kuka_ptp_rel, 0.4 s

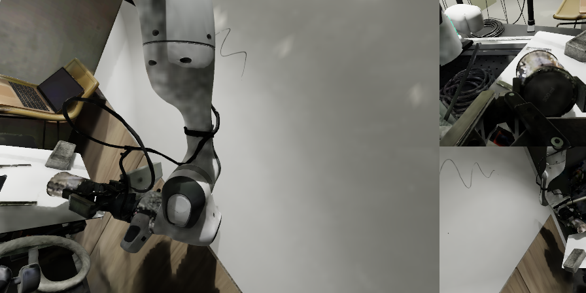R joints -23 37 -11 -112 28 80 15, 338 -91 137, -47 81 -34, 88 46 -11, 58. Camera 151 -461 509, 84 49 -25, 54 -65 54

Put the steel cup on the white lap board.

PTP_REL {A1 -2.35, A2 11.19, A3 3.14, A4 9.68, A5 0.46, A6 -7.40, A7 -0.36}
GRIP(17.4)
